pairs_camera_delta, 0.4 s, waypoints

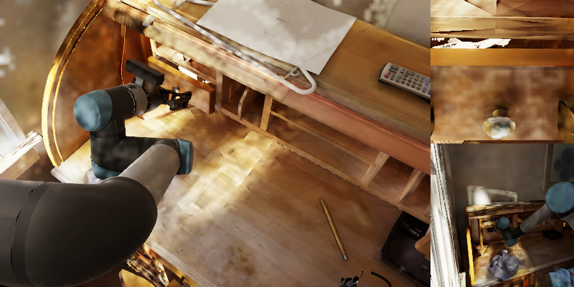R -106 -146 968, 49 -29 82, 82 47 -33, 85. Camera 911, 0 -58 -82

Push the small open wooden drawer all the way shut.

position x=+7 y=-4 z=+5 rotation rx=-0.2 ry=+0.1 rz=+0.0
